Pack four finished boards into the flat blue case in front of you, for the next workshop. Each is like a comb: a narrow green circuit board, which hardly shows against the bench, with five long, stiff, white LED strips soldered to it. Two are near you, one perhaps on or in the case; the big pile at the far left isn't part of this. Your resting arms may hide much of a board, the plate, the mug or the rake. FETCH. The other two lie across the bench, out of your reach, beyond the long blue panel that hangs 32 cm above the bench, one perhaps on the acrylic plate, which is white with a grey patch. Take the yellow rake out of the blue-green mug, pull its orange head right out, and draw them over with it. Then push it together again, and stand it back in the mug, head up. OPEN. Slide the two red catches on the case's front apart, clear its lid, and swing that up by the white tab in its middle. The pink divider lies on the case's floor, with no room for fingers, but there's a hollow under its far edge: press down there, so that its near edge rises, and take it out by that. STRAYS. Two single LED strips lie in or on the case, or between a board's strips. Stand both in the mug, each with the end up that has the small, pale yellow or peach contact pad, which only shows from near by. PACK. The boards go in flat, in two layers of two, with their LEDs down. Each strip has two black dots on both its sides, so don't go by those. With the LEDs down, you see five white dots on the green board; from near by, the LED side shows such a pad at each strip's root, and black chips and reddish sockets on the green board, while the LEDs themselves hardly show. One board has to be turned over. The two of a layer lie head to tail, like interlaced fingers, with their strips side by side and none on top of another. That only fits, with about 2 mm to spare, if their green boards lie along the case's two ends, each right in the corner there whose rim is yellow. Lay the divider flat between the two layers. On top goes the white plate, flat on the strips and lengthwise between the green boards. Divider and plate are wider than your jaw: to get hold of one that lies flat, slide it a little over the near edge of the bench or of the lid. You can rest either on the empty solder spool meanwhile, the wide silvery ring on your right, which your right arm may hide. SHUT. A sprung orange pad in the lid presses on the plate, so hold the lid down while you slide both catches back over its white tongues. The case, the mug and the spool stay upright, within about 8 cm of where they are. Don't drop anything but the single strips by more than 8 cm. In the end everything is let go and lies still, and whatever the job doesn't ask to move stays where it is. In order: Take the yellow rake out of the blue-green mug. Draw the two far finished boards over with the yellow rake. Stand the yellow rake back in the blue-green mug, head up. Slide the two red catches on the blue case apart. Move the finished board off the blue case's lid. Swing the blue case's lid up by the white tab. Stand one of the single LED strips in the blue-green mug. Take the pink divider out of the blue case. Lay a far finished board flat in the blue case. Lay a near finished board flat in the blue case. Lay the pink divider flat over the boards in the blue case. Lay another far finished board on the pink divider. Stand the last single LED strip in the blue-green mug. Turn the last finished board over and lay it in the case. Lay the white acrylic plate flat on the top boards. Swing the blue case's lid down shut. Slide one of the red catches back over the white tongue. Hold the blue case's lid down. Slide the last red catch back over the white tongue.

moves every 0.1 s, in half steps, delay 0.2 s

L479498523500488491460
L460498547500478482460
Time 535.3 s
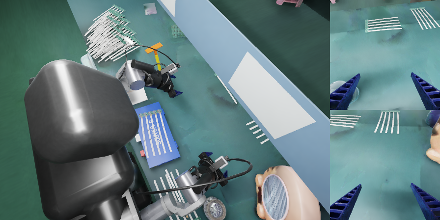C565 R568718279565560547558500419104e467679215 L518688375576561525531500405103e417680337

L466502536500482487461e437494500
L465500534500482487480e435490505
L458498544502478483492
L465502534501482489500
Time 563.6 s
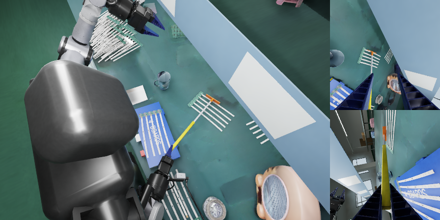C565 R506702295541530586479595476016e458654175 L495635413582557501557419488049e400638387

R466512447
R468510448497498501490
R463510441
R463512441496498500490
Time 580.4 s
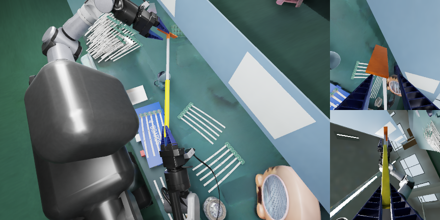C565 R498654305485476596444582511015e502647178 L500640412583556501556418488050e391628387

L511506501
L511506501
L508506502
L504502502
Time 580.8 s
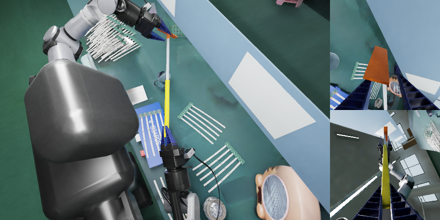C565 R498654305485476596444582511015e502647178 L503641412583556501556418488050e392628387

hold
hold
hold
L502498505502500501477
L502500510502500501477
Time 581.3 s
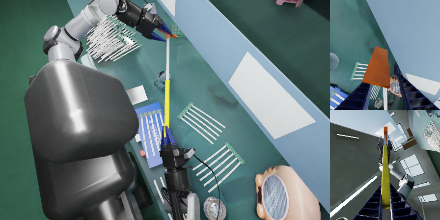C565 R498654305485476596444582511015e502647178 L503642412583556501556418488050e392628388

L503502513500500500487
L501502507
hold
hold
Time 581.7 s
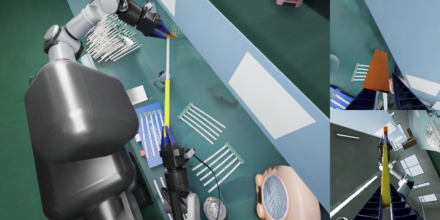C565 R498654305485476596444582511015e502647178 L504642414582557502556418487028e393627388

hold
hold
L500500500500500500473
L500500500500500500473
L500500500500500500487
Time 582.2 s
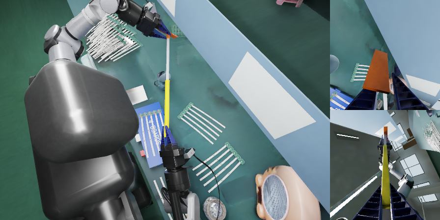C565 R498654305485476596444582511015e502647178 L504642414582557502556418488021e393627388

L501498498500500500490
L501498498500500500490
L500498500500500500490
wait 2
R501498521 L502502479
R501494543 L501506458
R501494552 L499506448
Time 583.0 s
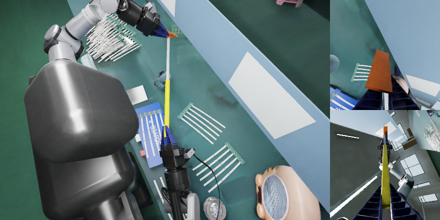C565 R498654306485476596444582512015e502648179 L504642414582557502557418488012e393627388

R501494550 L499506448
R501492550 L499506448
R499492551 L499506448
R500492549 L499506450
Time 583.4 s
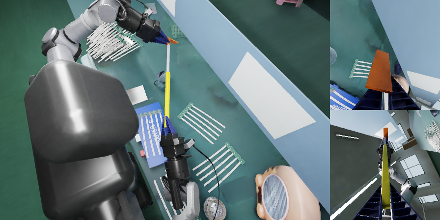C565 R498652316485476596444582511015e505653186 L504643404582557502557419488012e390629386

R499494542 L500506455
R500494531 L501504467
R499496524 L499502475
R498496521 L498502477
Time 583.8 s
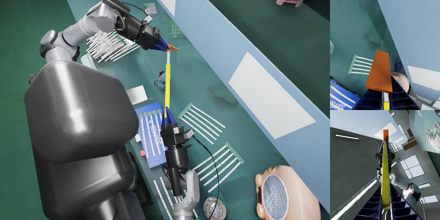C565 R499651325485477596444582511015e508657193 L503644395582557502557418488012e388631384

R499496520 L500504478e500514496
R498496517 L500502482e500512496
R498496513 L501502485
R498496513 L500502487
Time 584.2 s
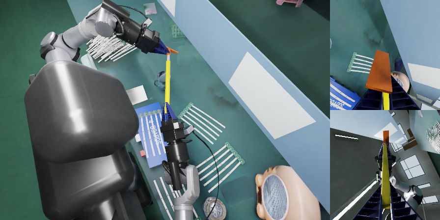C565 R499651330485477596444582511015e509659197 L503645391582557502557418488012e387632384

R498498508 L498502490
R498498508 L498502490
R499496511 L499502488
R497496510 L501502489
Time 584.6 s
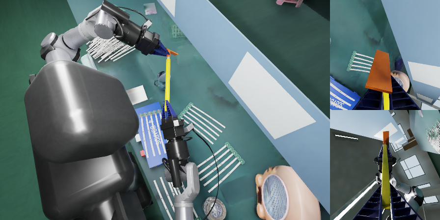C565 R499650332485477596444582511015e510660199 L503645388582557502557418488012e387633383

R498498504 L500502496
L500502496
L500502496
L500500496
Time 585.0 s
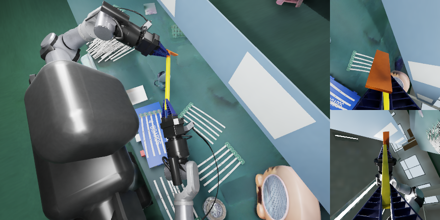C565 R499650333485477596444582511015e510660200 L503645388582557502557418488012e387633383

L500500496
L500500496
L500500496
L500500496
L500500496
L500500496
L500500496
L500500496
L500500496
R499498502502500501535 L500500496
R499498502502500501535 L500500496
R503500499500500500526
R503502499500500500508 L500500504
L500500504
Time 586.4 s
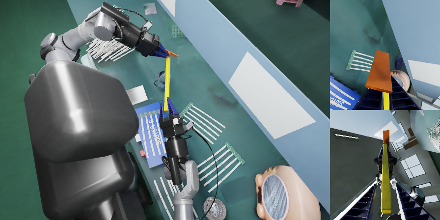C565 R498650333485476596444582512045e510661201 L503645386582557501556418487012e387633383

hold
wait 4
R499504470
R499508441
R500510442
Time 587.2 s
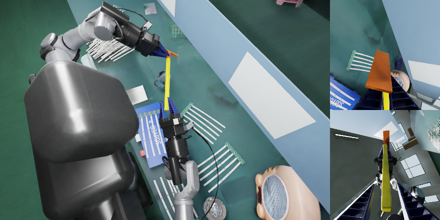C565 R498650332485475596444582512049e510660199 L503645387582557502556418488012e387633383

R498512443496500500500 L503496504505510496490
R495516435494500499500 L506492505508522493490
R494514441 L507492508505520494490
R485532463482496500500 L508492515509520491490
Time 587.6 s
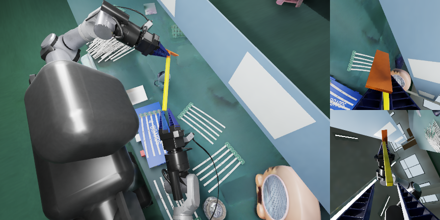C565 R498653320485477596444582510049e507654189 L504645387583555498554418481012e387634383

R474552476467492499500 L506490519513526488490
R466558483464490500500 L508490538518522487490
R466558487464490500500 L509492554522516484490
R467556490465490498500 L506496564522506487490
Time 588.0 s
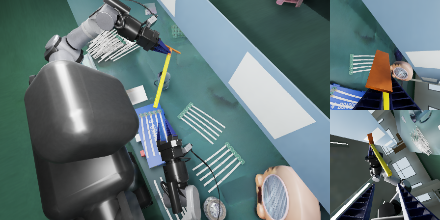C565 R495661312481494598443582495049e508645182 L505643391586550488543417464012e390636384

R469552491468492497500 L504498572524494488490
R478534495480494499500 L504498549518492491490
R478538495478494500500 L501496547520488492490
R473554491467492499500 L500494563528484489490
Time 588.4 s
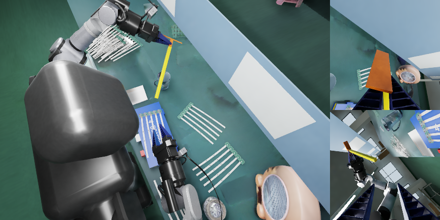C565 R489673310476517596444578472049e515637182 L506642403590543494534422448012e392639383

R468558488464490500500 L497490563528482489490
R467558490464490500500 L497488559528480489490e497526485
R467558490465490498500 L496486552527478491490e497528483
R467558490465488498500 L495482545527478491490
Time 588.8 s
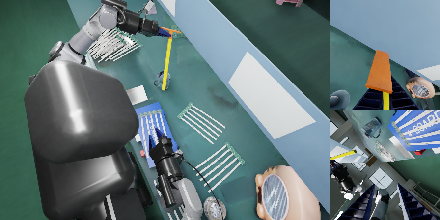C565 R483685308471539588445569452049e524630189 L506641417592537513537431438012e390642381

R467558490464488500500 L494478538527478491490
R471558492465490498500 L495482531526478493490
R473560491465490498500 L498482521525478495490
R473560491462490499500 L497480514525476495490
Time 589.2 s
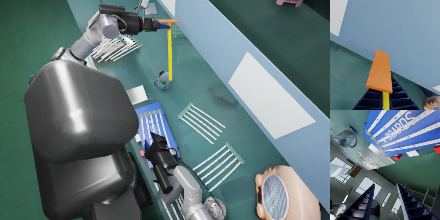C565 R476697307465560572449553432049e534623206 L505638428589526537545442432011e390648377

R476560490463490497500 L498478504525476495490
R475560492466490496500e504494598 L498480495524478497490
R475560492465490498500e495498598 L498484486523476498490
R476558494464490500500 L497488480520472501490
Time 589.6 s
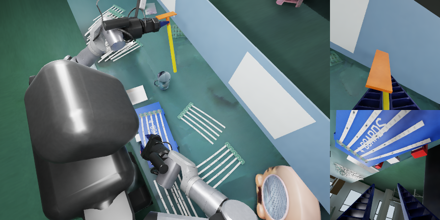C565 R470710304461577551455532417049e538619229 L503634432580515558557454432011e394656373

R480558495465490498500 L499492470516472504490
R482560495466490496500e465498608 L500494464515472505490
R492536498481494497500e483518543 L500500460512472508490
R500510504 L501504458510472512490
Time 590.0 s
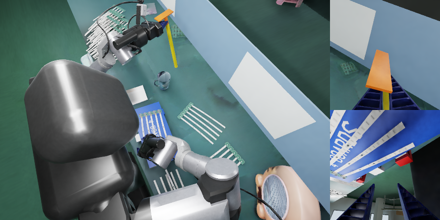C565 R463722302457587525461507408049e535616251 L500633430564507576573466441011e405666367

L500506460509472513490
Re506524474 L503510459507472513490e577520467
Re508532466 L502514461506472514490e579518459
L502518461503472515490
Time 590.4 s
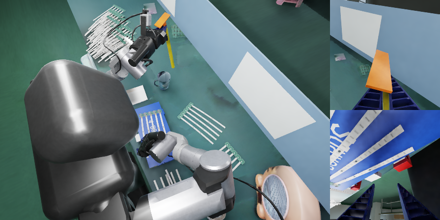C565 R463725302458588520462503407049e533619255 L499633423544505590588478458011e420671362

L500516464503474515490
Re504530471 L502514470503478513490
Re506540462 L503512477502482510490e543506459
L503506486501492507490e527508464
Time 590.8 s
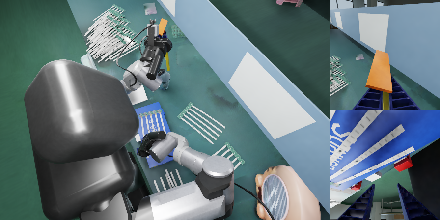C565 R463725302458588520462503407049e534622252 L497636416523506597597489478011e434673355

L501506489500494504490
Re500534469 L496504489502490505490
Re500540464 L502508487502490505490
L501506489502490505490
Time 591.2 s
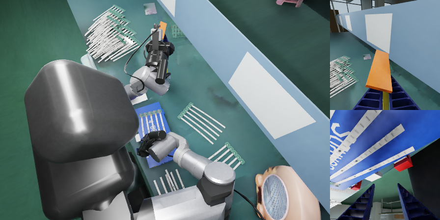C565 R463725302458588520462503407049e535625249 L497638413514506599599494486011e440674350

L499506488500490504490e519502476
L499504488500492504490e518502473
Re497532474 L499504493500494504490
Re497528476
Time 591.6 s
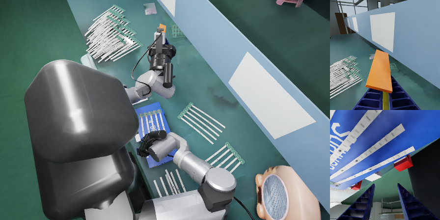C565 R463725303457588520462503408049e535629245 L497639410507505600600499493011e444673347

hold
hold
hold
hold
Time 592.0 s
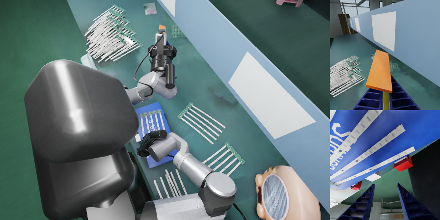C565 R463725303457588520462503408049e534632243 L497639410505505600600500495011e445673345

hold
hold
hold
hold
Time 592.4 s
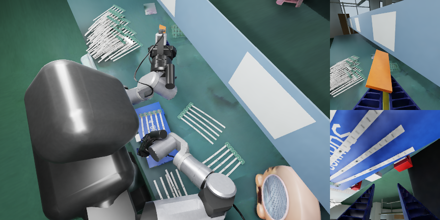C565 R463725302457588520462503408049e534632242 L497639410505505600600500495011e445674345

R500500500500500500460 L473510500506498496490
R500500500500500500460 L445522497511498492490
R500500500500500500464 L441526497511498492490
R500500500500500500482 L467542499506500496490
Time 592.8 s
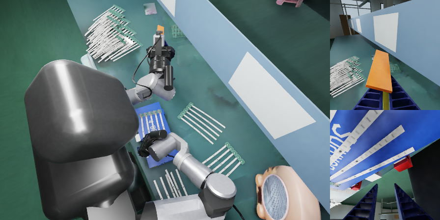C565 R463725302457588520462503408027e534633242 L493641410504502600600498496012e441675345

Re496516489 L491560500
Re496518487 L496566507497500501490
L496560512496500500490
L496552521493500501490
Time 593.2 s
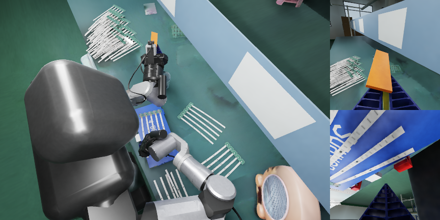C565 R463725302458588520462503407000e534634241 L487650409504499600600494496012e429678344

L495546527488500501490
L492540529487498500490
L491536531487498498490
L493536532487498498490
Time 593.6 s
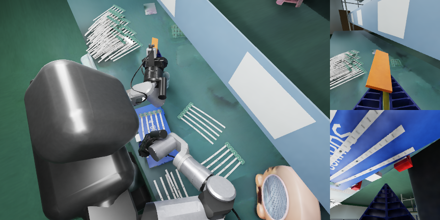C565 R463725302457588520462503408000e534634241 L487661413504505600600494496012e425679343

L493536532487498500490
L492532529487500498490
Re497510492 L493526528489500499490
Re497512492 L492520521492498498490
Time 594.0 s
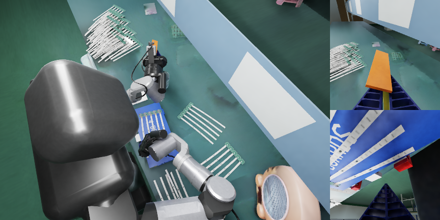C565 R463725302457588520462503408000e534635240 L486668419504515599600492497012e424679344

L495510513e495494518
L496510512497500501490e495494520
L499510511496500500490
L497512510
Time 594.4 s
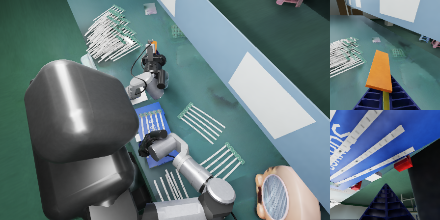C565 R463725302457588520462503408000e534636240 L486672423504520598600491498012e423678346

L497510510496500500490
L497510510
L495508511498498499490
L495510509496498498490
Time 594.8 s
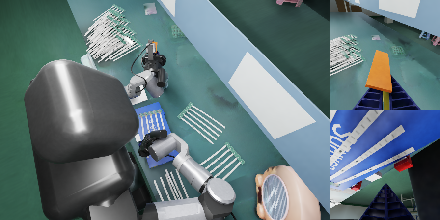C565 R463725302457588520462503408000e534636240 L486674424504523597600491498012e423678348

L496508507
L498502504
hold
hold
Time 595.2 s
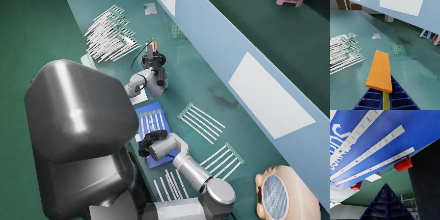C565 R463725302457588520462503408000e534636239 L485675425504525597600491499012e423678348

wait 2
L505500498
L514498494
L516498490
L513498491
L510498494
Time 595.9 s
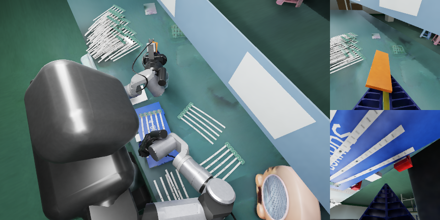C565 R463725302457588520462503408000e534636239 L487675425503525597600490499012e425677348

L510498494
L511498492
L513498493
L509498496
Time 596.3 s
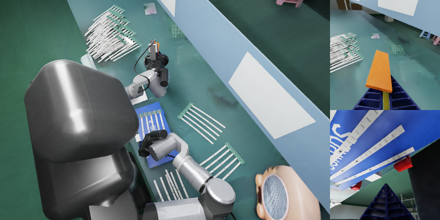C565 R463725302457588520462503408000e534636239 L489675423503525597600490499012e427677347

L504500497e500498509
Le497498510
hold
hold
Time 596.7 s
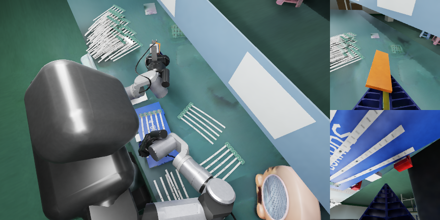C565 R463725302457588520462503408000e534636239 L490675423503525597600490499012e428677348

hold
L501500498500502500530
L501500498500502500530
L500498500500500500522
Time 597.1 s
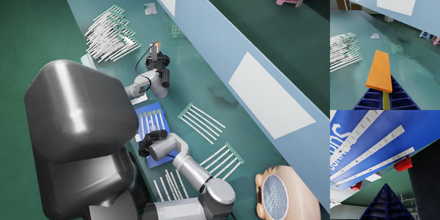C565 R463725302457588520462503408000e534636239 L490675423504525597600491499015e428677348

hold
hold
hold
hold
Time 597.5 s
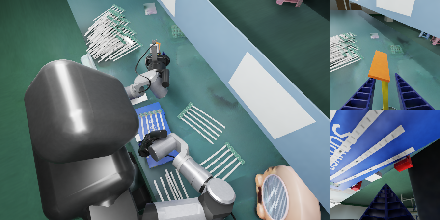C565 R463725302457588520462503408000e534636239 L490674423504525597600490498039e428677348

hold
hold
L498494472
L498486443
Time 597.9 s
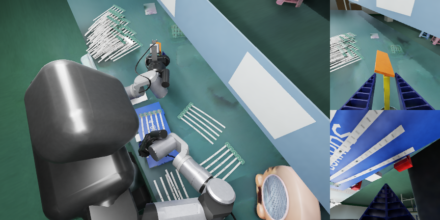C565 R463725302457588520462503408000e534636239 L490674423504525597600490498039e428677348

L503486441
L519488449498506499500
L538488447496510498500
L556496479494514495500
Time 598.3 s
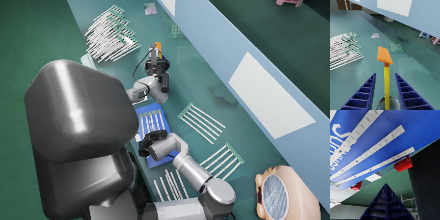C565 R463725302457588520462503408000e534636239 L490672413504525597600491498039e429678345

L565508513492518494500
L562510529494516495500
L557514520489522495500
L552520513483528494500
